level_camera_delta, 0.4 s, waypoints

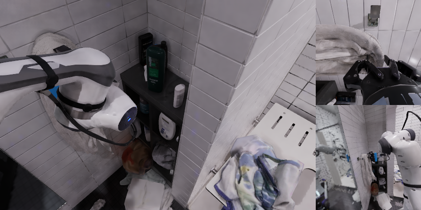R -307 400 532, -70 2 71, -2 -100 1, 61. Camera 824, 0 76 64, 100 0 0

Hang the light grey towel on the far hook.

R543494442501499502512
